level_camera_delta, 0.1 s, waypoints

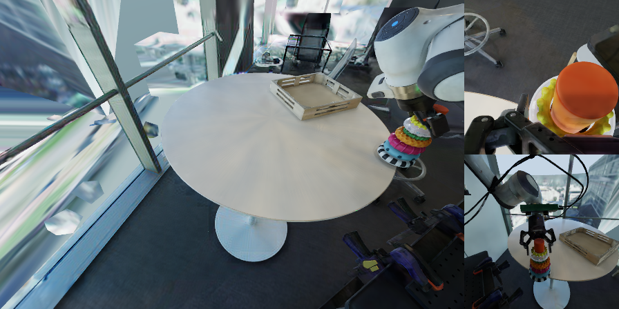R 564 329 432, 71 71 -1, -2 0 -100, 88. Camera 461, 0 72 69, 100 -1 0

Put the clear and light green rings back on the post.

R492492499499499499500
